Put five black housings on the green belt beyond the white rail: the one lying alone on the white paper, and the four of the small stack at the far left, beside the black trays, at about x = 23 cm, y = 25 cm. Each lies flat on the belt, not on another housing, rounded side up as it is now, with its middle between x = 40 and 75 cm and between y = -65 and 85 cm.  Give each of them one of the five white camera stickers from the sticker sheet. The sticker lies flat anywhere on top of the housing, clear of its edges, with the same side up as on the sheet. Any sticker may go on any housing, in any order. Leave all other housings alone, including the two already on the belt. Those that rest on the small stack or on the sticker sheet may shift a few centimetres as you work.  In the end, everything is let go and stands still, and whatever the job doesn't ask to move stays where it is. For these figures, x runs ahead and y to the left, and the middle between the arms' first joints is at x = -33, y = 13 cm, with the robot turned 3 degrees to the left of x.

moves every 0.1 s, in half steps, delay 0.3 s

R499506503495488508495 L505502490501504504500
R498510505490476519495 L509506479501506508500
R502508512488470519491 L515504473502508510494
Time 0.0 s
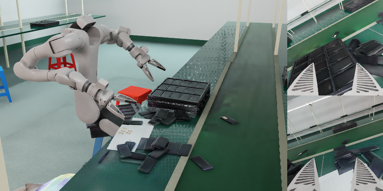C519 R484655633587538468456528415119e336619702 L529644753570565470438534429119e443585854

R505504513487472518494 L517504472502508510494e551448489
R505502509492480512500 L514500480500506506500e535456491
R505502509492480512494e506524414 L505510479501506508500
R501506508491476516494e510524396 L508510476502508510500
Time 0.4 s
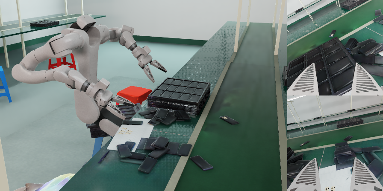C519 R482657634586546477466517407110e337624693 L531645750565569468434531432115e449581853

R500508504490480514500 L509504478501506508500
R503506503490480512495 L511502479503506507494
R501508508491476516494 L512504476502508510494
R502506506492480514500e514494401 L511502479501506508500
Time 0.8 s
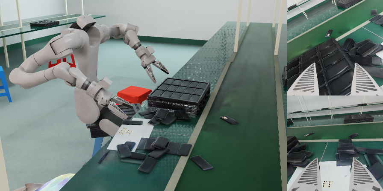C519 R482659635583554487479509403102e339629676 L532647745559573466429527435113e456574851

R503504503490480512494e510474396 L512502481502506506500
R498510501487478518494 L512506476503508507500
R496510501490482514500 L510504481503508507500
R501504497490480512495e515452409 L512504481503506507493
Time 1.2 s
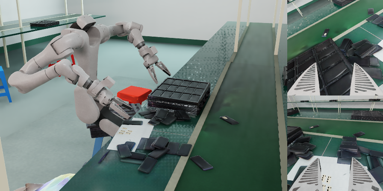C519 R482660636579561495493502400095e343630659 L535647741554576464425524438107e462570847

R499508503489476517495e516432396 L519500476503506507493
R497512503491480516500 L530476472501506502500
R497512503491480516494 L543464467501508502500e559508476
R495512504489478517494e531434424 L547464461501510502500e575508472
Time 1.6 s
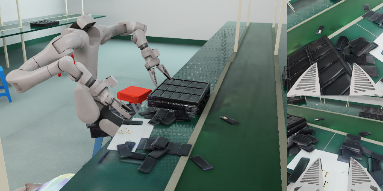C519 R482661637573569502507495400086e346624641 L533653739545581463421518442101e468569844

R499504503490480512500e521430437 L546462463501508502500e573516472
R493514511493478515494 L546460457500510504493e584526466
R493516509493476520494 L546460451500512504493e590530460
R497510499490482514500 L542458452499514503500e576518463
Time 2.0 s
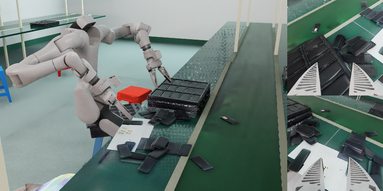C519 R481663636565576506521489403079e352613626 L534655736540584463418514444099e475573842

R499506498490482512494e540444459 L539460451499514503500e569512461
R499506498489478517494e550438458 L539462455496510501500
R494516507491480516500 L525476471498506501500
R495512504489480515495 L515494477500506506494
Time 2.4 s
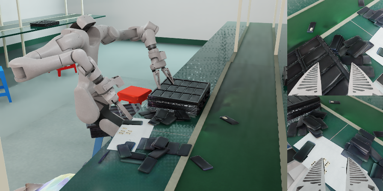C519 R480665638555583510536488407071e359604616 L538655731532587462414509449092e486577836

R494510502489476517495 L514498475501508508494e533476475
R497508499490480514500 L519490478500506504500
R496510501490482514494 L523482476499506503500
R496510501489478517494 L519496476501506508500
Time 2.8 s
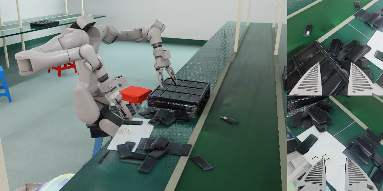C519 R480667639544589512550487415063e368595610 L541654725525588461411505454087e495578830

R498506501490482514500 L519488478500506504500
R506500498490482512494 L523484476499506503493
R524482491486478509494 L517496477501506508493
R532474488486478508500e589518471 L516492479500504506500
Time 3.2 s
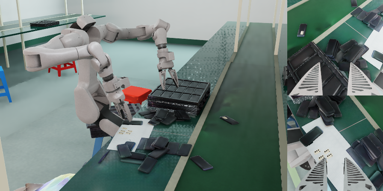C519 R477671640531594513564489424055e378591606 L544655721519590460409500458086e500573826

R532474488483472513495e601508468 L521486475500506504500
R532472488480466516494e610502469 L516498475501508508500
R533468490482466513500e605490471 L514492475500506504500
R531466492479462519494e614486474 L514492475500506504494
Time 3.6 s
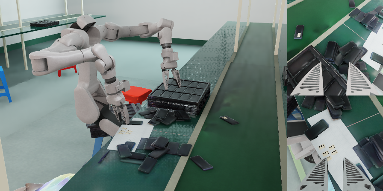C519 R474675641522597513570493429048e385595604 L546655718512591460408495461078e505568821

R529464493476456522494e624482479 L513502478501508508494e520476463
R528462494477460519500e618472483 L511496479501506508500
R524462495477458519500e618452483 L515490473500506506500
R522464492475460518500e614436485 L515500473501506508500
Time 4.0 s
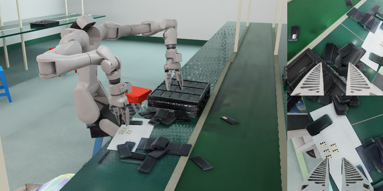C519 R474678641513598511578497437039e394597602 L549656714505592461407490465074e509565814

R520464486475466514500e598432489 L507502478501506508500e512468463
R520466480479474508500e571436490 L509500478500506506493e510460460
R521468477484484502500e545446494 L525486469498506505493
R529470481490492495500e524462495 L519488471500506504500
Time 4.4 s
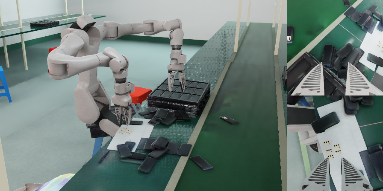C519 R474678644502600508586503449037e404596601 L550657710497592462406485469072e512561807

R520486490495498493500 L514496474500506506500
R506498500 L514502474501508508500e509470439
R495502504 L511500479500506506500e506470448
R493506505e499484498 L522490473500506504493
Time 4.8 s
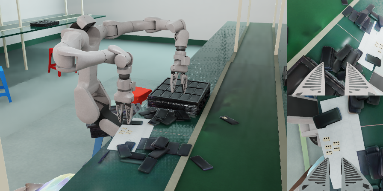C519 R476675641500600500590500457037e412589600 L553657705490592463406479473065e515556797

R493508503e501482497 L518502474499508509493
R509494496 L511504479500506506500
R503498501 L509506479500506506500
R495504504 L512512481501508508500
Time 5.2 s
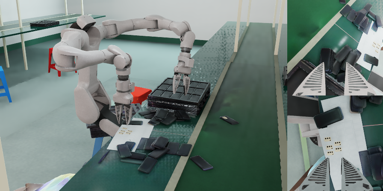C519 R474677642499600500590501457037e412588600 L555659702483592464406474477059e516553787

R491508505 L514518480500506504500
R489510504e499484498 L512524481
R493506503e501480497 L507520491e499504468
R514492497 L506522493e499504470
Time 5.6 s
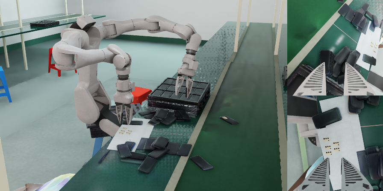C519 R474677641500600500590500457037e411587599 L557660699477591465407469480057e517553776

R504500500 L515514488
R497504503 L511518489
R493506505 L505526496
R493506503 L506526498
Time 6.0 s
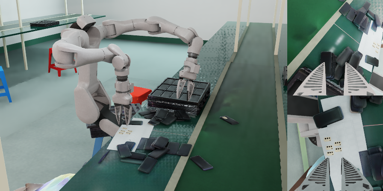C519 R473678642500600500590500457037e411585599 L559664697476591465407468481057e517555770

R493504503e500488500 L506526500
R494504502e502486499 L504522500
R510496498 L502522499
R504498500 L502520499
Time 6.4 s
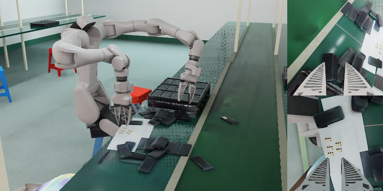C519 R471679643499600500590501457037e411585599 L561668696477591465407469481057e518558767

R499502503 L504518500
R496502501 L504518500
R496504501 L502516499
R496504501e502486499 L500514500
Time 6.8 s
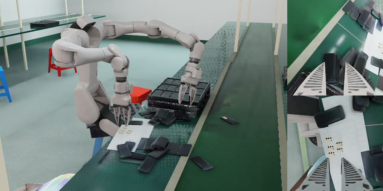C519 R472680643500600500590500457037e411584599 L562672695477591465407469481057e518560765

R497504503e504484499 L501512502
R512492498 L503512501
R504496500 L503510501e497506482
R501500502 L500510500
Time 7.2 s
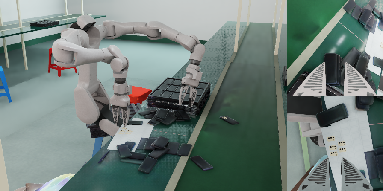C519 R470681643499600500590501457037e411583599 L563674695477591465407469481057e518562764

R499502503 L504502494
L505504496
Re504480499 L504506499
Re504476499 L502508499
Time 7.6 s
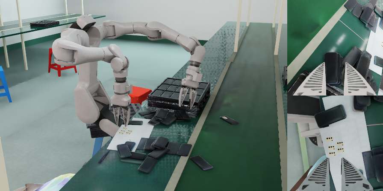C519 R471680643500600500590500457037e411582599 L563677696476591465407468481057e517563762

R515490494 L502508499
L500508500
R496504501 L500506500
R496504501 L501506502
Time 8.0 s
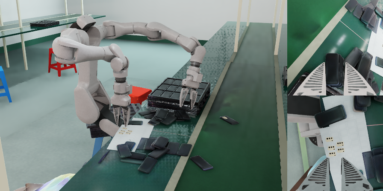C519 R471680643500600500590500457037e412580599 L564677695477591465407469481057e517564761

R494504502e504478500 L501508502
Re504474500 L501508502
R513492495 L501508502
L500508500
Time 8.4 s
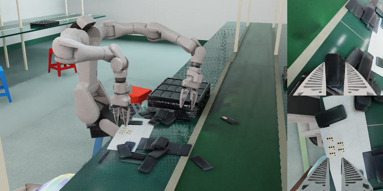C519 R470681643499600500590501457037e412579599 L564678695477591465407469481057e517564760

R494504502 L500506500e497504486
R496504501 L498504501
R496502501e504482500 L503496497
Re503484501 L503496497
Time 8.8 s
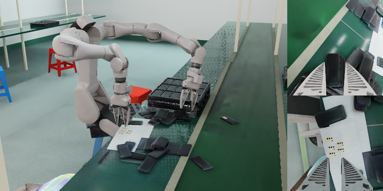C519 R471681643500600500590500457037e412576599 L564680696476591465407468481057e517565759

R509494496
hold
hold
hold
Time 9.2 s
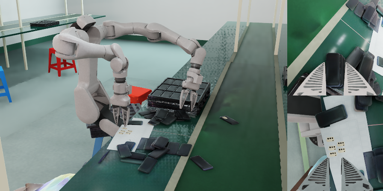C519 R470681643500600500590500457037e413575599 L564680695476591465407468481057e517565759

hold
hold
hold
hold
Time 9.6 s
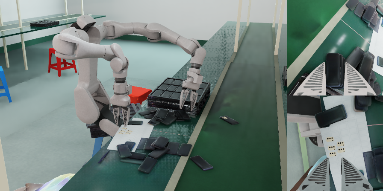C519 R471681643500600500590500457037e412575599 L564680695476591465407469481057e517565759

hold
hold
L499512498
L501524497
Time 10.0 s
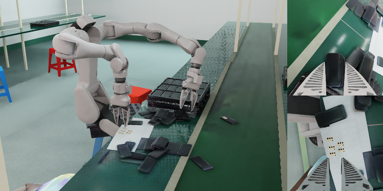C519 R471681643500600500590500457037e413575599 L564680695476591465407469481057e517565758

L499530498
L498528501
L496520501
L494518500
L493520498
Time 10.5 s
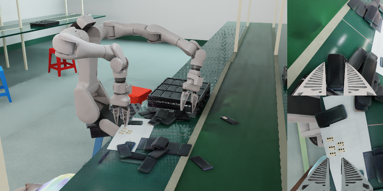C519 R470681643500600500590500457037e413575599 L565683694477591464407469481057e517568757

L495520498e496516484
L495518498
L498510494
L498508494
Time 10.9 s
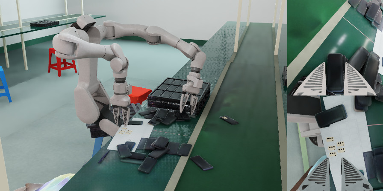C519 R470681643500600500590500457037e413575599 L564686694476591465407468481057e516570755

L496510495
L495510498
L495506498
L496504500
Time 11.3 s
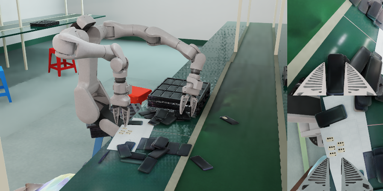C519 R470681643500600500590500457037e413575599 L564689693477591465407469481057e516571754

L497502499501500502495
L497502499501500502495
L496504501501500502492
L497502503500500500492
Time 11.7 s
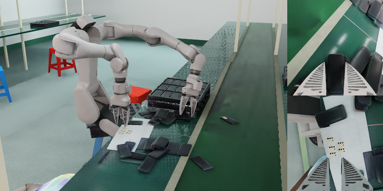C519 R470681643500600500590500457037e413575599 L564689693477591465407469481055e516572753

L499502503500500500492
L499500503501500502492
L499500503501500502493
L498504501
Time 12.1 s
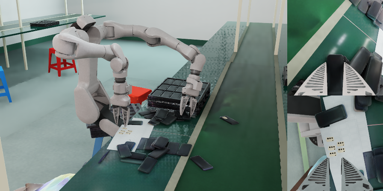C519 R470681643500600500590500457037e413575599 L563689693476591465407469482048e516572753

L496504501
L496504501e502500506
L496504501
L496502501
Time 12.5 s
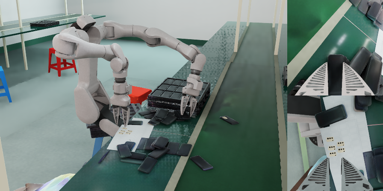C519 R470681643500600500590500457037e413575599 L564689693476590465407468481043e515572752

L498500501
L499496496
L499492492
L500484489
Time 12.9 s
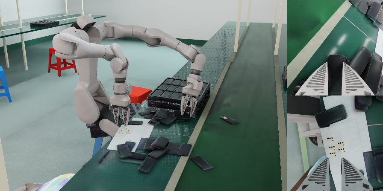C519 R470681643500600500590500457037e413575599 L564689693476591465407469482042e515573752

L504480488
L503486492
L500494496
hold
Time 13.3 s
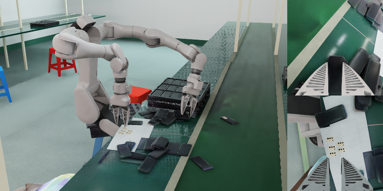C519 R470681643500600500590500457037e413575599 L564687691476590465407468482041e514573750

hold
hold
hold
L503498501500498500519
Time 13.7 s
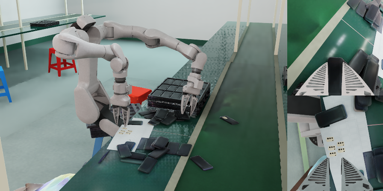C519 R470681643500600500590500457037e413575599 L564686690476590465407468482041e514573748

L500500500500498500519
L499498498500500500511
L501498497
hold
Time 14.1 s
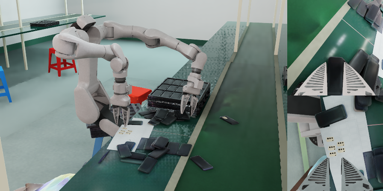C519 R470681643500600500590500457037e413575599 L564686691476591465407468481053e514573748

L498504501e502496506
Le503494507
L497504503
hold
